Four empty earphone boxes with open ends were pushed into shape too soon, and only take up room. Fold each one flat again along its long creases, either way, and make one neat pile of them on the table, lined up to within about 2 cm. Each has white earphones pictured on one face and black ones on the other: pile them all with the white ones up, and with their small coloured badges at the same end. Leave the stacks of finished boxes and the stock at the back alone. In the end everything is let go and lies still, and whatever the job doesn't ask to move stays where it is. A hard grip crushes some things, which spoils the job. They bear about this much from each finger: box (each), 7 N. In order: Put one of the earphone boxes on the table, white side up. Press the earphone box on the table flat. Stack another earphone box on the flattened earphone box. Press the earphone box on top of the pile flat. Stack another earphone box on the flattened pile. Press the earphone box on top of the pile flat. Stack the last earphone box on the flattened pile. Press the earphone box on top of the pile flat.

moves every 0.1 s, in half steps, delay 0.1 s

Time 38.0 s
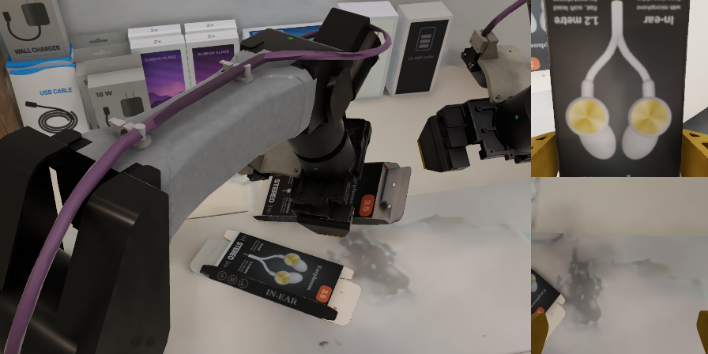C545 R560608361484585550597505524092 L524623356525593527528466590071

R515498474494498489500 L398578426447514590500
R510494479497500493500 L407566432455514575500
R507492483 L420564438463512556500
R507492485 L434562449472508542500
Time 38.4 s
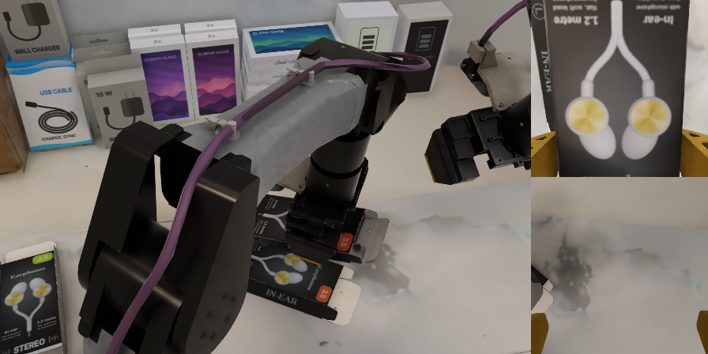C545 R562609358488587547596499526092 L517635353492599510538494592071

R505492487 L447546458476506530500
R504494491 L453538459479506525500
R503498494 L460528462480506521500
L464526465482506519500
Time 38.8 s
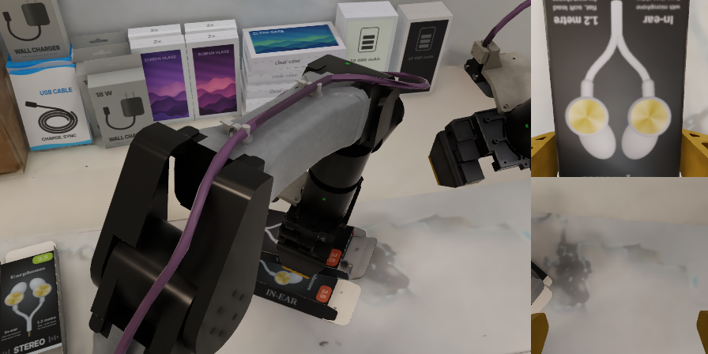C545 R563608357489588547597498526092 L515640351484599507539500592071

L465520467483504517500
L465520467483504517500
L466522465483504517500
L466520465483504517500
L469518468483504515500
